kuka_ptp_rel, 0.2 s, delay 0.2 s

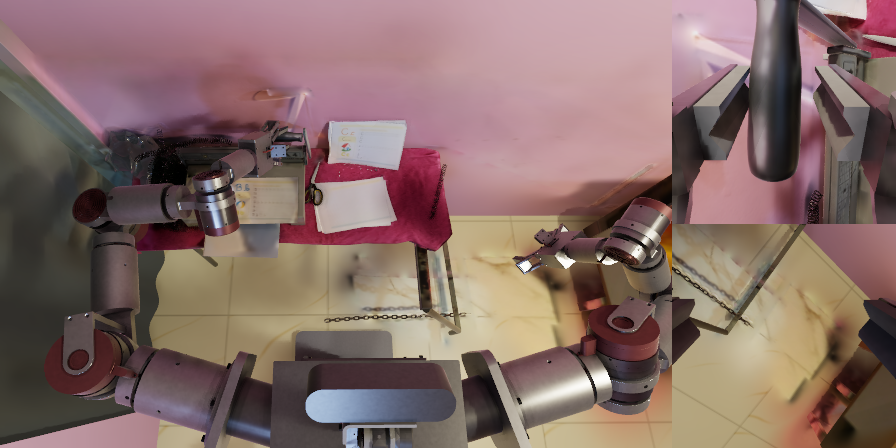R joints 135 -27 -88 -123 84 130 13, 308 -467 155, 29 0 -96, 63 -76 19, 82. L joints 5 62 -16 -104 -47 82 6, 564 174 277, 66 -27 -70, -73 -1 -69, 36. Camera 21 52 1181, 33 -1 -94, 0 -100 1

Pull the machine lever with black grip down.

L: PTP_REL {A1 11.12, A2 -1.62, A3 7.46, A4 -9.32, A5 20.96, A6 1.89, A7 -6.76}
L: GRIP(33.7)
